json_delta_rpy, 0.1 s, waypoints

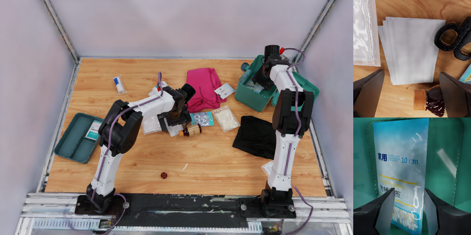R 549 -355 52, 48 -21 -85, -60 -79 -14, 41. L 337 45 21, 24 8 -97, 36 -93 1, 79. Camera -170 18 979, 50 2 -87, 2 -100 -1

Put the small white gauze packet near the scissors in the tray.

{"right": {"position": {"x": -2.9, "y": -4.5, "z": 15.7}, "rotation": {"roll": 0.6, "pitch": -2.4, "yaw": 1.5}, "grip": 0.49}, "left": {"position": {"x": 1.7, "y": -1.9, "z": -9.5}, "rotation": {"roll": 0.3, "pitch": 0.8, "yaw": -0.5}}}
